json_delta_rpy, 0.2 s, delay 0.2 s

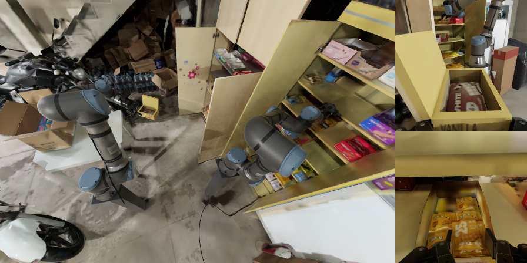R 63 -1000 599, 12 -87 -48, -99 -13 0, 49. L 466 159 425, -45 -85 -27, -88 47 -2, 79. Camera -324 -13 1188, 57 -20 -80, -21 -97 10

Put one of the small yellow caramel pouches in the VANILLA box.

{"right": {"position": {"x": 0.1, "y": -1.7, "z": -1.7}}, "left": {"grip": 0.70}}
